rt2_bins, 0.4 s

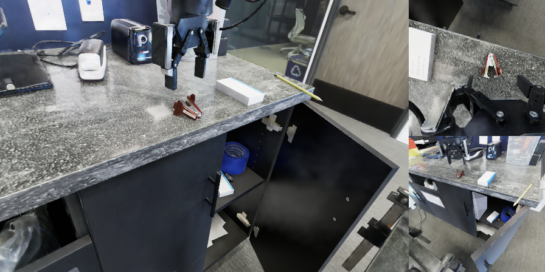R 702 118 448, -1 0 -100, -33 94 0, 78. Camera 353 344 612, 64 -52 -56, -58 -81 9

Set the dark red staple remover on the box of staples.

0 127 128 99 128 128 128 22
